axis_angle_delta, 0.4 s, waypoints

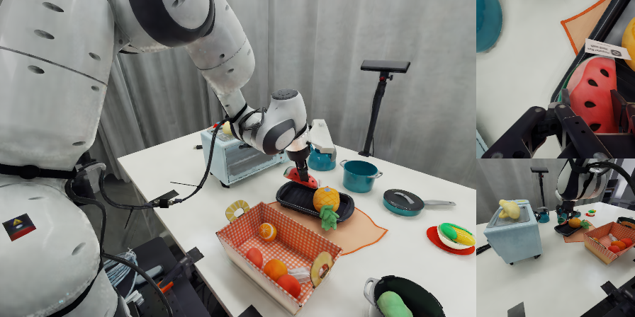R 679 106 92, 37 5 -93, -61 -73 -29, 45. Camera 100 -338 561, 50 73 -48, 80 -60 -8

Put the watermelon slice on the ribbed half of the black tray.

position: -0.1 0.0 -2.6; rotation: -0.04 0.00 -1.00 1.5; gripper: 0.6
